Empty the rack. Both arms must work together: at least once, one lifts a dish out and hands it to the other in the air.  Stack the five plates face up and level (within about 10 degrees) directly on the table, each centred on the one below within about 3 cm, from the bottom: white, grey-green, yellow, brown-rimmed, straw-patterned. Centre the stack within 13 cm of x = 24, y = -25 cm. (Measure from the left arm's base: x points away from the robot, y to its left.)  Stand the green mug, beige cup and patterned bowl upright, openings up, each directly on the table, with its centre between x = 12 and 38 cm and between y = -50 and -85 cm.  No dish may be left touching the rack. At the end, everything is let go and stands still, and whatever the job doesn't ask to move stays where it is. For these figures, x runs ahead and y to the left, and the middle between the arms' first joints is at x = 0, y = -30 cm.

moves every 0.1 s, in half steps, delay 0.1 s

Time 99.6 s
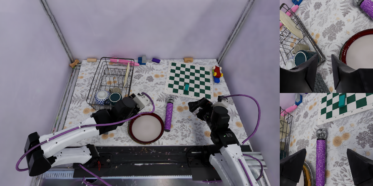C555 R576691362493533594580558485087 L491674362542546578568541439027

L511530528468508480500
L511530528467508476500
L506526541465506472500
L508526531467506473500
L514526529467508472506
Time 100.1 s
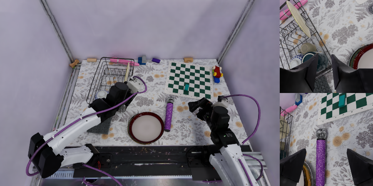C555 R576691362493533594580558485087 L483672376536548580578532446027

L514528529468508469506
L507526543466504465500
L508530531468504469500
L512528530467506467500
L515526533468506464500
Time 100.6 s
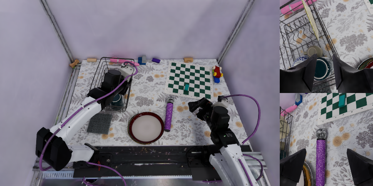C555 R576691362493533594580558485087 L478670388533549580585521452033

L506522546467502463500
L507532530467504467500
L513536527466506465500
L511540528464506462500
L506536541463502460500
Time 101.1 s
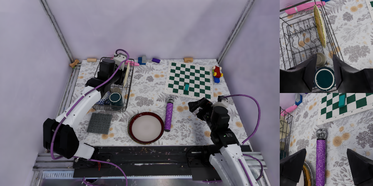C555 R576691362493533594580558485087 L472667402531549582591508460033

L510540526465504463500
L527556516466508465500
L540566505467512467500
L544570508469512468500
L540566510470512470500
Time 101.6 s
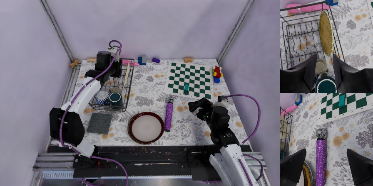C555 R576691362493533594580558485087 L468670412529552580595497467033

L538552502476512472500
L541540498481514474500
L543538493484514475500
L545540492484516476500
L544544490483516477500
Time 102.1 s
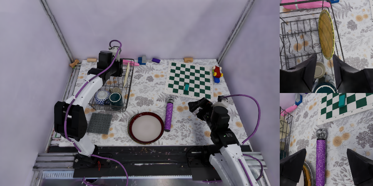C555 R576691362493533594580558485087 L469674416529553580595493470033

L546548489483516479500
L546548489483518479500
L546544485483518479500
L542542482482516480500
L543540478482518480500
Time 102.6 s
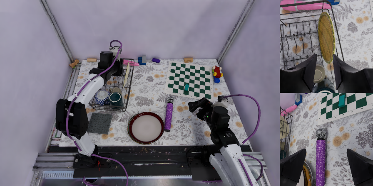C555 R576691362493533594580558485087 L469676418529552580595492470033

L540538477482516480500
L538538478482516480500
L540538477482518480500
L537536476483518482500
L534530477486518484500
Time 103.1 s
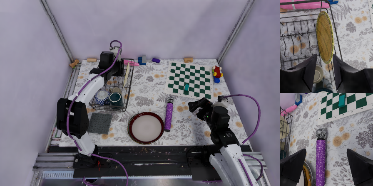C555 R576691362493533594580558485087 L471678418532553578594488470033

L529522477489516490500
L521518479492512493500
L515516484494510496500
L507512488495506498500
L504502494
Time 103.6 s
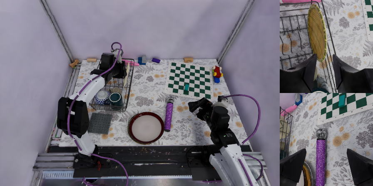C555 R576691362493533594580558485087 L474681415539555574592481465033

hold
hold
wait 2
L501508506
L506514513500500504500
L509522518
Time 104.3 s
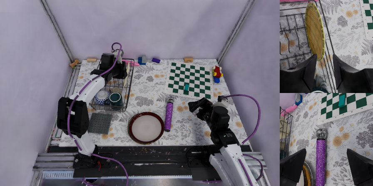C555 R576691362493533594580558485087 L475681415540556573591481464033

L509526524503500505500
L515530533504500505500
L520528542509500505500
L521526543511500504500
L516518543512500501500
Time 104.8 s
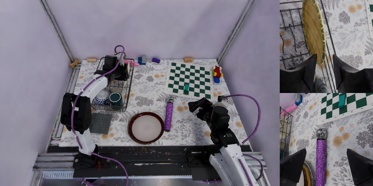C555 R576691362493533594580558485087 L477691417540560569591480464033

L510498535513498500500
L507484528513498500500
L504478522513498500467
L503480521512498501467
L502480519512498501478
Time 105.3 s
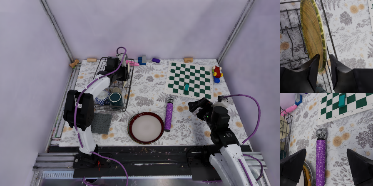C555 R576691362493533594580558485087 L478693420539558571592483464006

L506486513506498499494
L506486513506500499494
L506486513506500499494
L500482513506500493494
L493478512505500487494
L482470513503500479494
L476464514502500468494
L476442511503502470494
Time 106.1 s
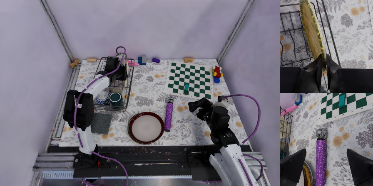C555 R576691362493533594580558485087 L477692421541557571591478465006

L480422509505502473494
L492402506508502483494
L496378506510502489494
L499360503509504491494
L496358495507504492494
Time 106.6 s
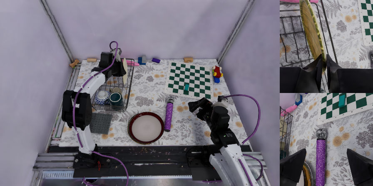C555 R576691362493533594580558485087 L475682424546553572589470466006

L494370487504504494494
L492386484
L489412481
L490430483
L489460485
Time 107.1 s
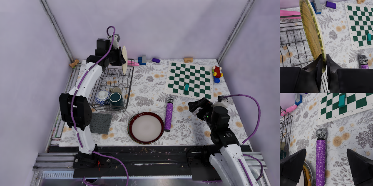C555 R576691362493533594580558485087 L476661424547549573588469464006

L490482487
L489494490
L490490494
L491482495
L490478498
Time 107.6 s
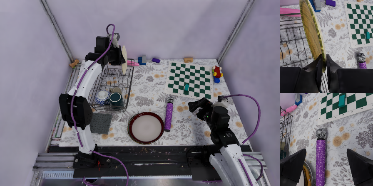C555 R576691362493533594580558485087 L475662423547552571588468465006

L493478499
L496478500
L499482498
L503486496
L501490497
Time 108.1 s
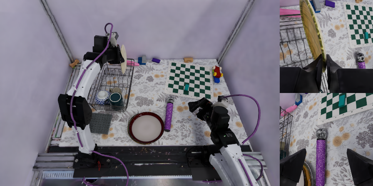C555 R576691362493533594580558485087 L474660423548551571587467464006

L501492497
L499492498
L499492498
L499492498
L499492498
L499492498
L499494498
L499494498
L499494498
L499494498
L499496498
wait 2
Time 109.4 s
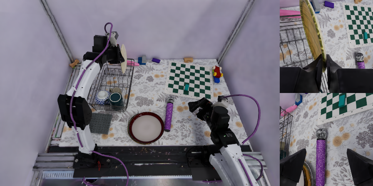C555 R576691362493533594580558485087 L474659423548550572587467464006

hold
L501504502
L501504502
L501504502
L501504502
L511502486501500506494
L521498470502502513494
L532496447504504522494
L545496426504508531494
L543506422503508534494
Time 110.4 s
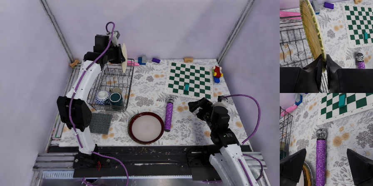C555 R576691362493533594580558485087 L479654418547550573588474461006

L536520421501506539494
L528538423500504542494
L523548427497502546494
L523550423498502547494
L521546424502502550494
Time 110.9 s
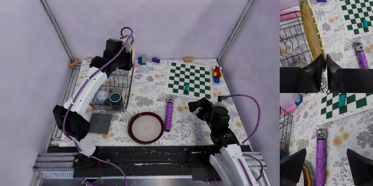C555 R576691362493533594580558485087 L490651402543554572588492453006

L517546428503502547494
L512548428503502549494
L511550429506502550494
L506554433506502550494
L507558430506504550494
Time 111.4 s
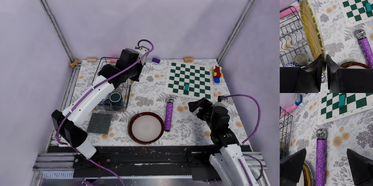C555 R576691362493533594580558485087 L499653386537558572584513447006

L502558430507502552494
L500558434509502551494
L499560432509502551494
L496562431510502553494
L493562435511500552494
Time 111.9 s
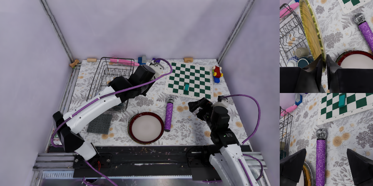C555 R576691362493533594580558485087 L507658370532561573574532441006

L491566434512502554494
L486570433513500556494
L483570437515498555494
L481574436516498557494
L482580438516496557494
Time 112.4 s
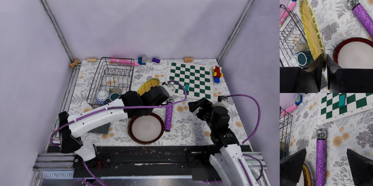C555 R576691362493533594580558485087 L512664354528561574561548437006

L481588441516496561494
L480596443517494563494
L475598443517494565494
L470592446519492564494
L464590448522492565494
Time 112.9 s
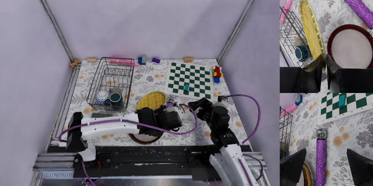C555 R576691362493533594580558485087 L517676339519564574546561436006

L462586452524492566494
L461576459527494562494
L462564467528494560494
L464548480529496553494
L464534490529496548494
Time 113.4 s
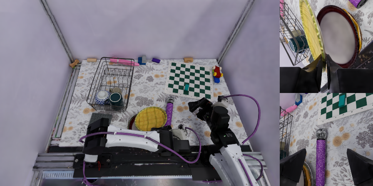C555 R576691362493533594580558485087 L518693327503565576530572437006

L463524497529498544494
L463516502529500542494
L465504510527502538494
L465500514526504536494
L466498518526504536494
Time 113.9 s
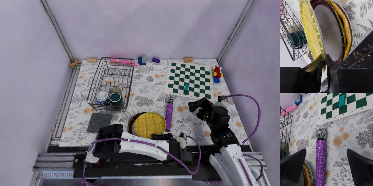C555 R576691362493533594580558485087 L518700323497564577526575439006

L468502517526504536494
L467506515525506539494
L467508514525506539494
L467504514525506539494
L466500516524506537494
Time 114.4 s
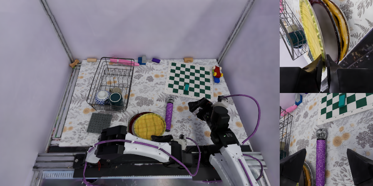C555 R576691362493533594580558485087 L518703322495563578524576440006

L465494519526506536494
L466488521525506535494
L466486521525506535494
L466486521525508535494
L466486521523508535494
